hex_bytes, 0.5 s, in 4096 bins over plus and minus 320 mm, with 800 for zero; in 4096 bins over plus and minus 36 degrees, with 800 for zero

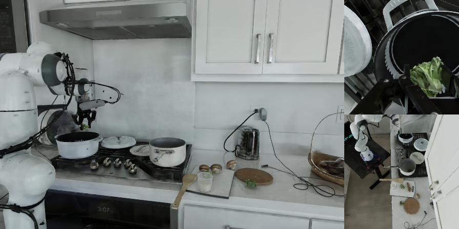R -509 290 1265, -5 98 19, -66 11 -75, 45. Camera 498, 0 16 99, 100 -1 0

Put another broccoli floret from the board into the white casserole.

78B823A597EF80A7AFF3F
